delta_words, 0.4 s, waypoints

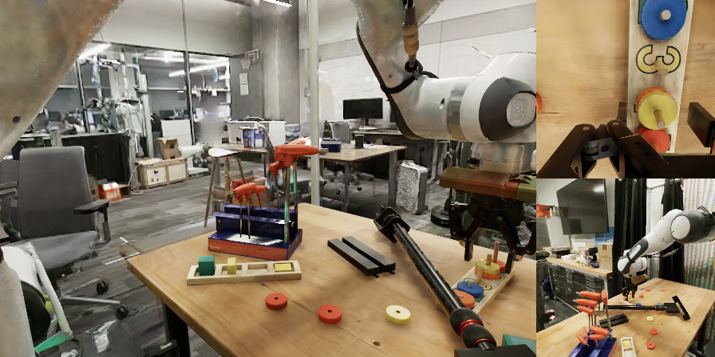R 382 276 527, -1 100 0, -66 -1 75, 53. Camera 315, -1 21 98, 100 3 0

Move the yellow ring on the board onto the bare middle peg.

R right 1 down 2 away 1 tipaway 0 close 1
